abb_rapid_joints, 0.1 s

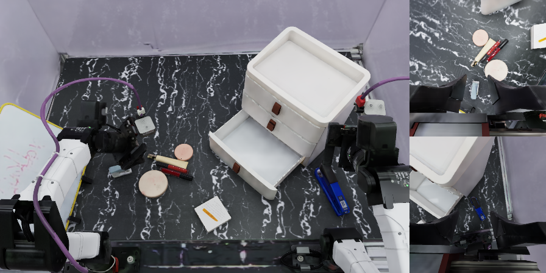R joints 2 42 56 -57 10 6, 202 -324 224, 74 -16 -66, -16 -98 6, 83. L joints -3 74 49 -37 36 55, 280 212 107, 34 -61 -72, -91 -41 -8, 55. Camera -180 0 950, 51 2 -86, 0 -100 -3
T_ROB_R: MoveAbsJ [2.2,41.8,56.3,-56.7,10.1,5.7], vmax, fine, tool0;
T_ROB_R: g_MoveTo 83.0;
T_ROB_L: MoveAbsJ [-3.0,74.1,49.3,-37.3,35.8,54.6], vmax, fine, tool0;
T_ROB_L: g_MoveTo 55.4;

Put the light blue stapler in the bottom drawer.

T_ROB_R: MoveAbsJ [-7.6,38.9,49.3,-51.1,-6.0,-7.2], vmax, fine, tool0;
T_ROB_R: g_MoveTo 83.8;
T_ROB_L: MoveAbsJ [3.6,79.7,54.5,-51.3,40.1,70.7], vmax, fine, tool0;
T_ROB_L: g_MoveTo 55.6;
